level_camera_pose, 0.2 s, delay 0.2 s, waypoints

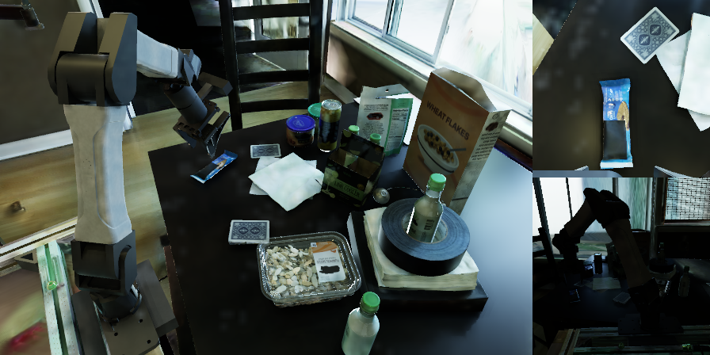R -180 536 726, 27 92 30, 77 -2 -64, 68. Camera 634, -2 66 75, 100 2 0
R455634432527592530577498436068

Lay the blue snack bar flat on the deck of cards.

R455633433527591531578499437068
